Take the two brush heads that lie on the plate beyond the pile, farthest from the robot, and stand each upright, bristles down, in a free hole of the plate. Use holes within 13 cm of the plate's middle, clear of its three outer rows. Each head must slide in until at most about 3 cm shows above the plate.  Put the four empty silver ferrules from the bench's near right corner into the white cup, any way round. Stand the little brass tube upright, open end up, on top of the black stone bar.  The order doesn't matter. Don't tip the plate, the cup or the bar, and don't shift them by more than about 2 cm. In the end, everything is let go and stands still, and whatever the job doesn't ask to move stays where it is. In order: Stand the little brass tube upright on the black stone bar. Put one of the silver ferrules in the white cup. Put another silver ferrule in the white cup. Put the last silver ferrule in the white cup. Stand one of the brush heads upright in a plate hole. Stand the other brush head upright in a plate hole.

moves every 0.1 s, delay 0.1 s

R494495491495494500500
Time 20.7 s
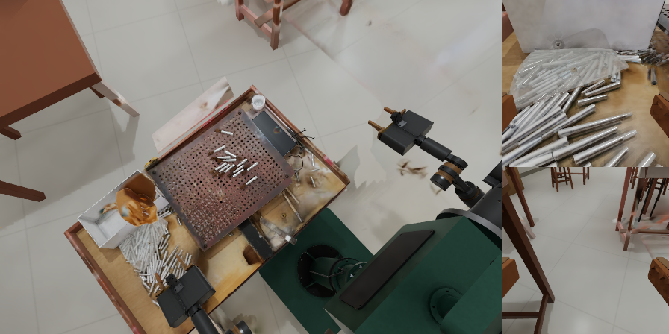C575 R609739364439536571576501565072e704749268 L435736239439536571576502565072e513761140

R487490479489487501500 L500498501
R479478467482478502493e538486600 L500498501
R471472455475471502493e537471631
R471470454478469501492
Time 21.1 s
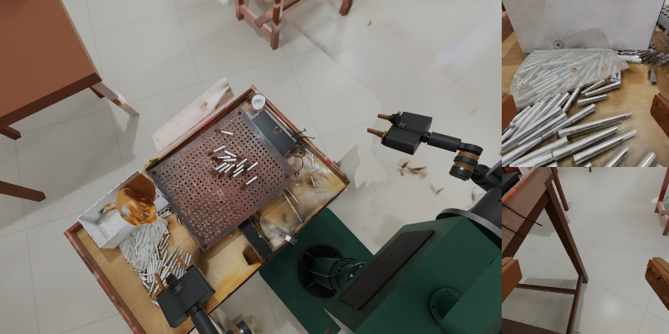C575 R602733352423548543557522579067e711746294 L435736239439536571576502565072e513761140

R470472455477470501494
R467476458470490493492e444474605
R465479460466510482494e391478609
R459478456466516478492e359468594
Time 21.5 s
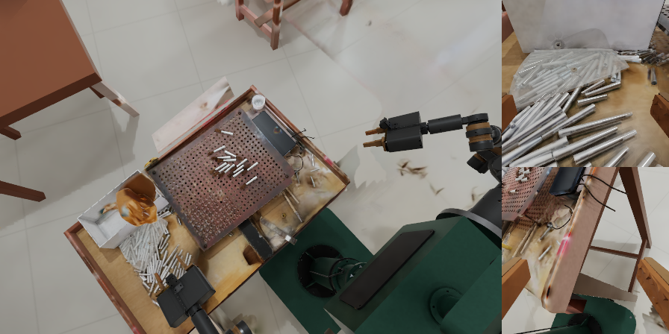C575 R589724334420561500540553574058e700733338 L435736239439536571576502565072e513761140

R455479453464519475493e351459566
R452483451463520474492e363462533
R451487450463520474494e387473504
R454499454473524479493
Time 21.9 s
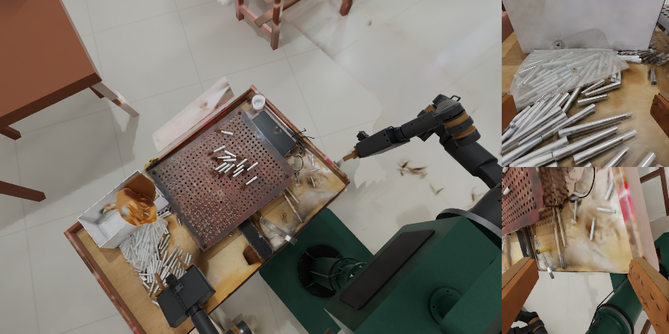C575 R571717315442579480576561524049e649722360 L435736239439536571576502565072e513761140

R456508457481530481494
R458517459487533482494e432502458
R458523461490534482495e436509446
R459526458490533483494
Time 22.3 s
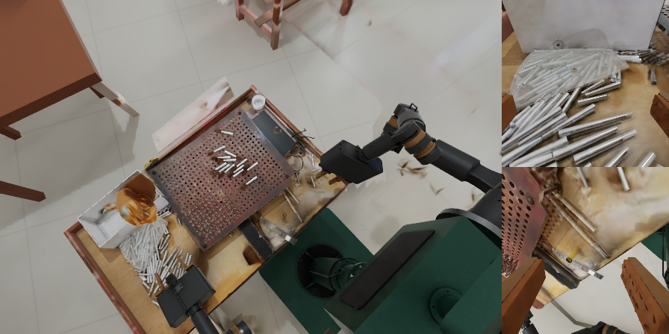C575 R551722299456588481587536466041e617718348 L435736239439536571576502565072e513761140

R460528460491534483500
R464526464492532483495e463507440
R467524466493529484500e468508437
R477518472494520489500
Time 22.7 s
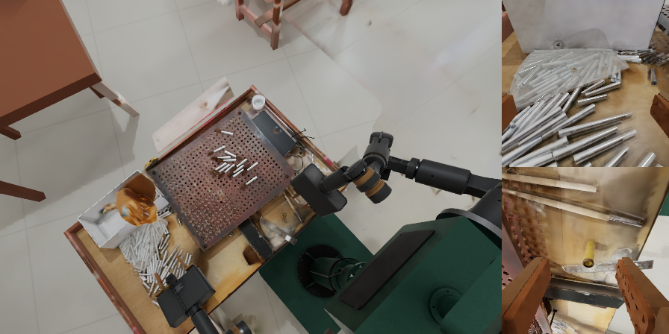C575 R534733284471595488563509423035e599720326 L435736239439536571576502565072e513761140

R487511482496512494500
R494506492498506497500
R499502497e499503493
R500501498e500503495
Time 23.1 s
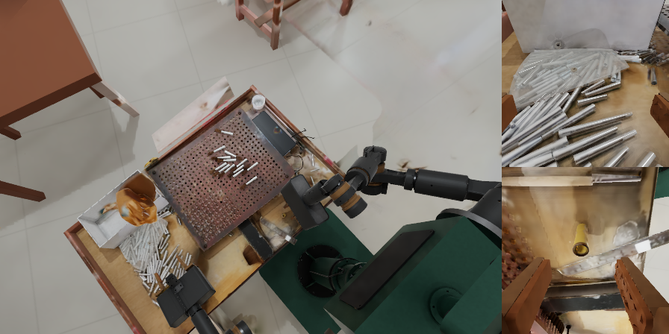C575 R529737278477597488550501413035e594720315 L435736239439536571576502565072e513761140

R501502498
R501502499
R501502498
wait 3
R497509500
R495518500
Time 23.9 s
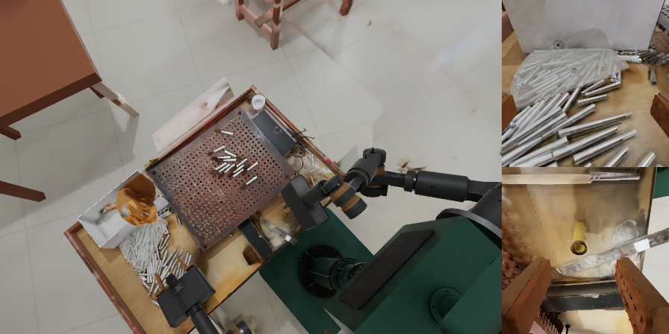C575 R528737277477596487550500413035e594721314 L435736239439536571576502565072e513761140

R495523499
R494525499e508514491
R496520498e507513490
R498516497
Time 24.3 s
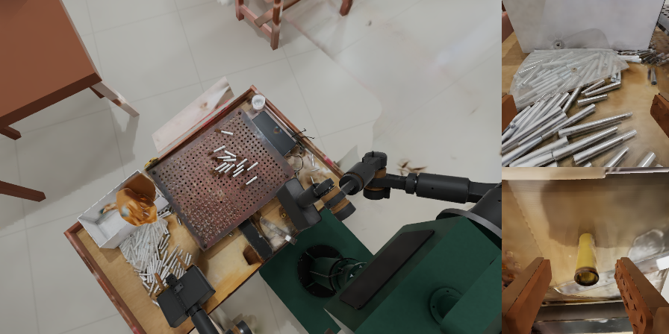C575 R526747278477597487549500413035e597725313 L435736239439536571576502565072e513761140

R499508498
R500502500
hold
hold
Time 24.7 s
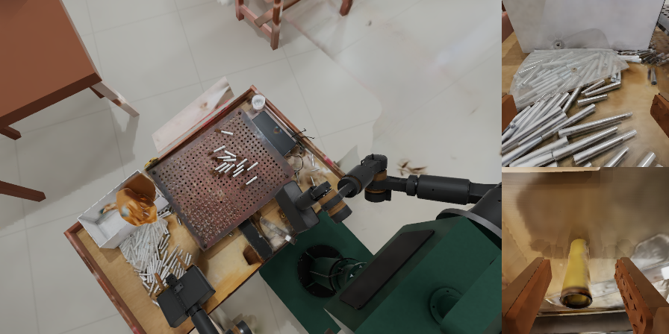C575 R525750276478597487550500413035e598727311 L435736239439536571576502565072e513761140

R500500500500500500473
R500500500500500500473
R500500500500500500482
R500500500500500500494
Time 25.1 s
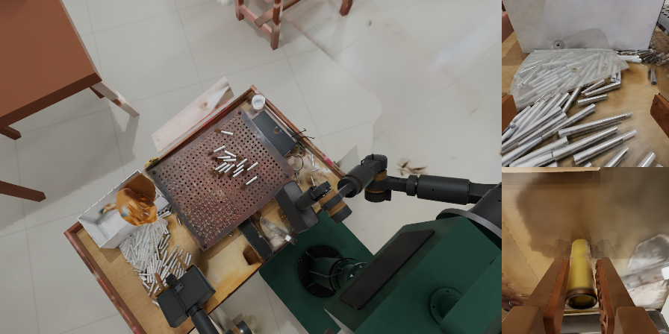C575 R525750276478597487550500413013e598727311 L435736239439536571576502565072e513761140

R500500500500500500495
R500500500500500500495
R500489500500500500495
R500478500
R483475488
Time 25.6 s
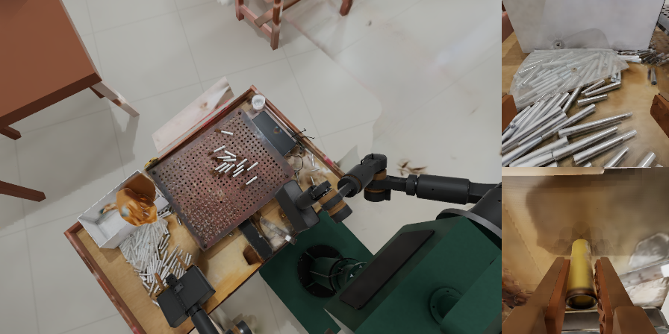C575 R526747277478597488550500413013e596725310 L435736239439536571576502565072e513761140

R467476475
R459486468e474473462
R455496466e477474455
R464502470
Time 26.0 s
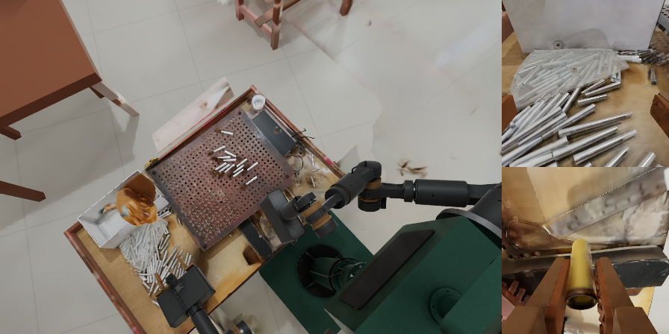C575 R511740267477597488549500413013e586714301 L435736239439536571576502565072e513761140

R473503478
R486509489
R497514497
R500509499e503507493
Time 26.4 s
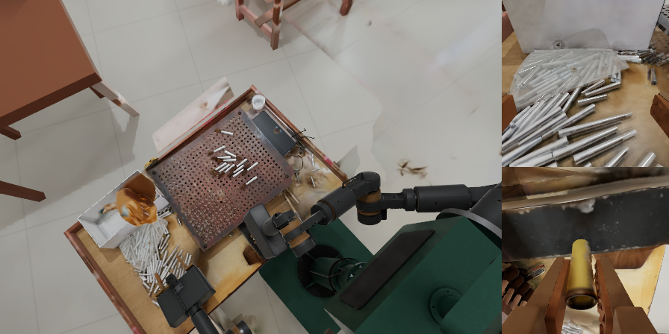C575 R501742258477596487550500413013e582707291 L435736239439536571576502565072e513761140

R500502500e502504494
hold
hold
hold
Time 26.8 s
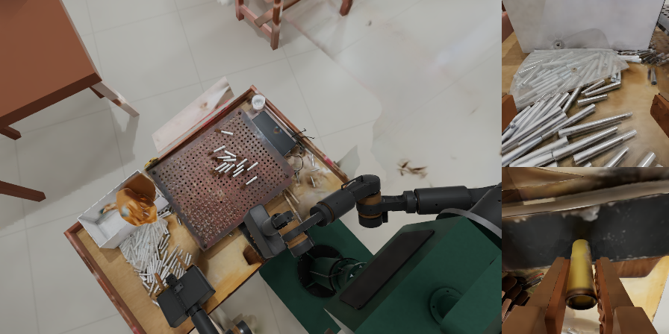C575 R501744259477597487550500413013e583709290 L435736239439536571576502565072e513761140

hold
R500502500
R500503500
R500503500
R500503500
R500503500
R500503500
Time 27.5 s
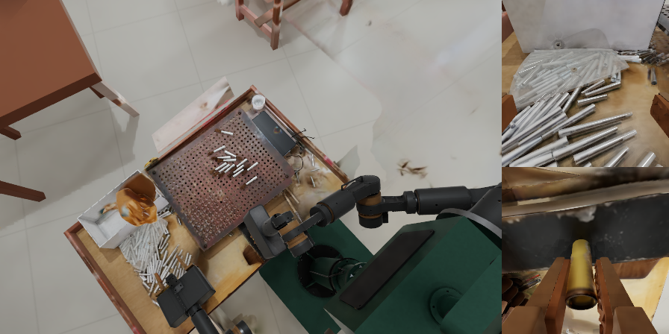C575 R501745258478597487550500413013e583710290 L435736239439536571576502565072e513761140

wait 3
R500499500
R500498500
hold
R500500500500500500516
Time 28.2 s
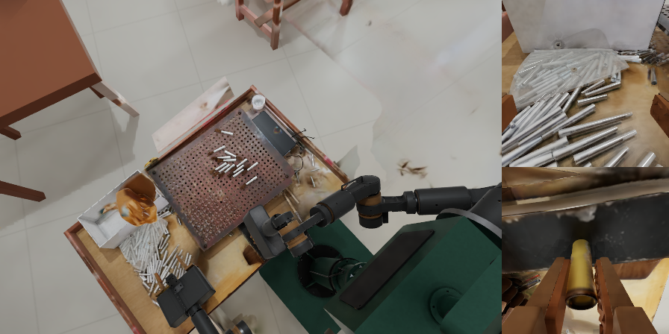C575 R501745258477596487550500413013e583710290 L435736239439536571576502565072e513761140

R501500500500500500516
R500500500500500500510
hold
hold
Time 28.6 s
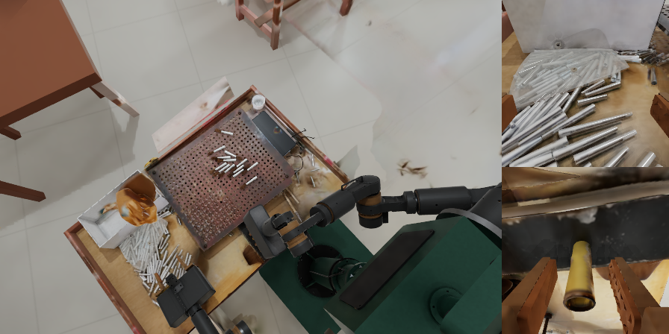C575 R501745258478597487550500413028e583710290 L435736239439536571576502565072e513761140

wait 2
R500489500500502500500
R501479500499504499500
R514477513492516497495
R527478526486528495495
R534487534483533495492
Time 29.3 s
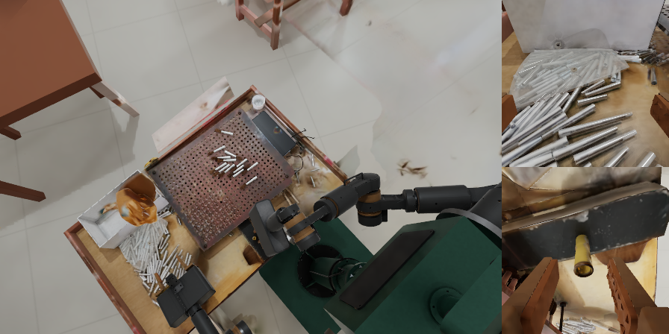C575 R507736264479596482526488404025e584712292 L435736239439536571576502565072e513761140

R538494539481536494493e522540503
R539498540485536493493e521534495
R540498538489536493495
R540498540496537491500
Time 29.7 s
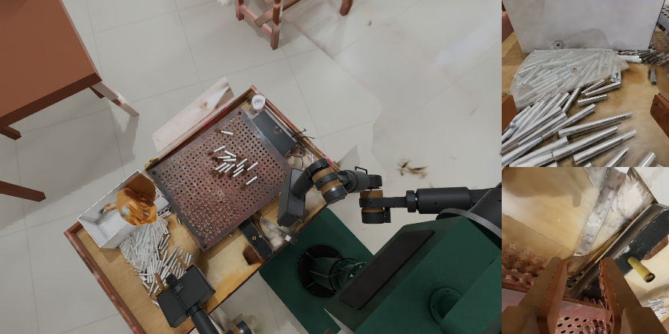C575 R525733281475593474470467411016e591724294 L435736239439536571576502565072e513761140

R540499541501537488500
R539504538503536487500
R538507536504537486500e503505491
R535515530505532486500e505507491
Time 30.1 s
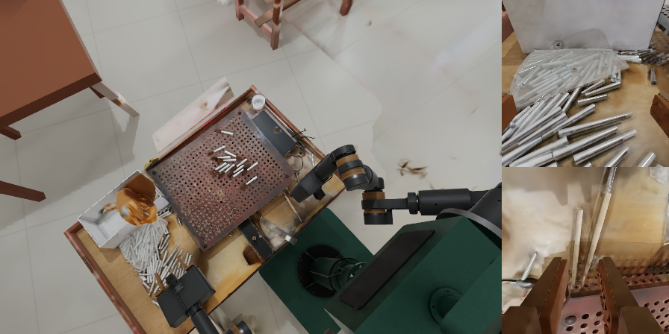C575 R541735297482598489424479438016e595729293 L435736239439536571576502565072e513761140

R532522524506526486500
R522518516504518489500
R512512509502511494500
R506506504501505497500
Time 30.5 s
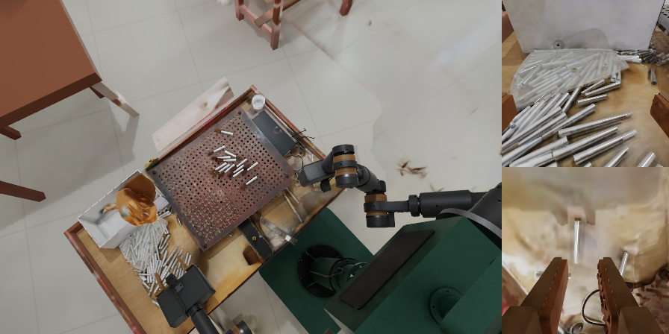C575 R552742307498600499405498469016e597732292 L435736239439536571576502565072e513761140

R502502500
hold
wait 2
R500507501
R499514502
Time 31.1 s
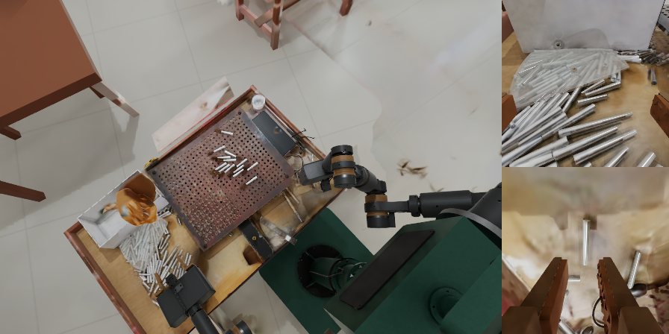C575 R553744307500600499404499471016e598733291 L435736239439536571576502565072e513761140

R500518501
R501520500500501500500
R501517500
R500512500
